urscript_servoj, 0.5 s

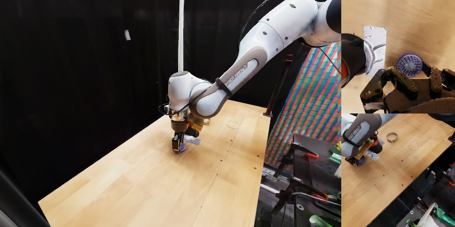R joints 4 50 20 -90 -19 136 10, 636 255 13, -4 2 -100, -35 94 3, 64. Camera 356 660 477, 55 -67 -50, -78 -63 -1
servoj([0.0713, 0.8686, 0.3531, -1.5701, -0.3372, 2.3668, 0.1799])
rq_move(68)

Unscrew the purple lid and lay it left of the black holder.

servoj([0.0999, 0.8734, 0.3249, -1.5670, -0.3763, 2.3936, 0.2293])
rq_move(185)
